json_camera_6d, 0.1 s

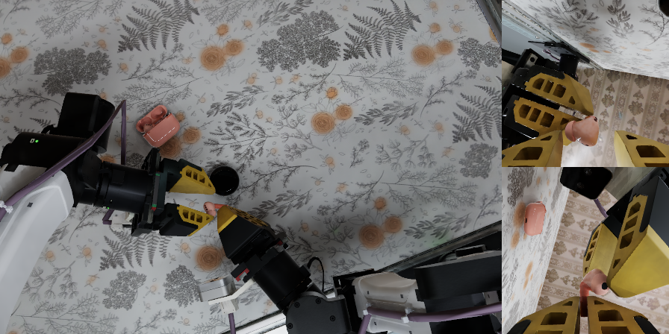R -32 64 644, -65 -73 21, -26 -4 -96, 5. L -61 50 634, 89 21 40, 2 -90 43, 34. Camera 762, 1 -20 -98
{"right": {"position": [-0.032, 0.064, 0.644], "rotation": [-0.711, 0.684, 0.164, -0.263, -0.043, -0.964], "gripper": 0.005}, "left": {"position": [-0.061, 0.050, 0.634], "rotation": [-0.454, 0.373, 0.810, 0.023, -0.903, 0.428], "gripper": 0.034}}

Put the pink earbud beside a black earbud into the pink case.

{"right": {"position": [-0.032, 0.064, 0.644], "rotation": [-0.711, 0.684, 0.164, -0.263, -0.043, -0.964], "gripper": 0.000}, "left": {"position": [-0.061, 0.056, 0.636], "rotation": [-0.446, 0.394, 0.804, 0.025, -0.892, 0.451], "gripper": 0.034}}
